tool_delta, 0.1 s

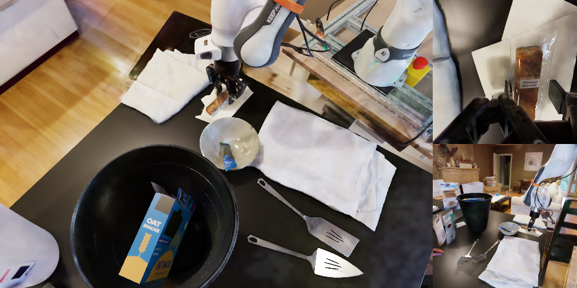R 28 718 538, 0 99 -13, 77 -8 -63, 47. Camera 737, 0 89 46, 100 0 0

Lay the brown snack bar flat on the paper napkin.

R508505496500500499503
